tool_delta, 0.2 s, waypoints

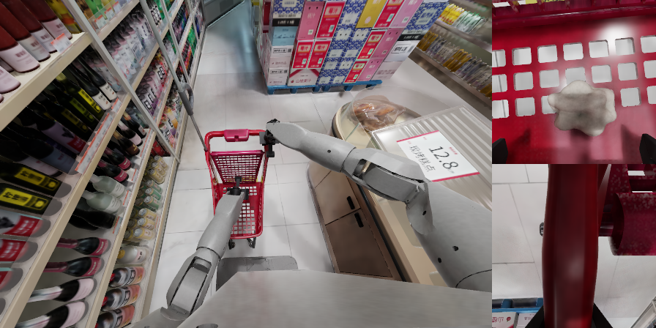R 114 707 586, -3 92 39, -100 -2 -3, 24. L -57 972 380, 2 92 39, 100 0 -5, 88. Base. Camera 1414, -1 85 53, 100 1 0

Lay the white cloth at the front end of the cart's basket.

R500500500500500500490 L502498505500500500501 B500500500
